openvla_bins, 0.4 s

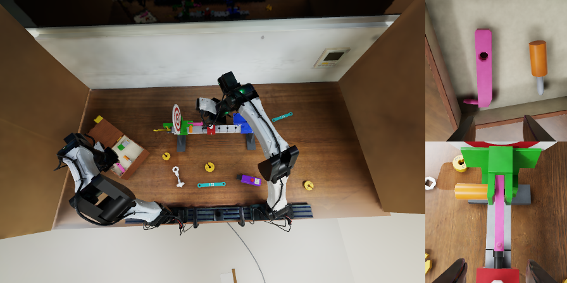R -26 -96 740, -65 28 71, -3 -94 34, 38. L -455 103 798, 2 30 95, 68 -70 20, 31. Camera 909, -1 -35 -94

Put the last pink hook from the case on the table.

128 128 128 128 128 128 107 129 128 131 130 129 129 83
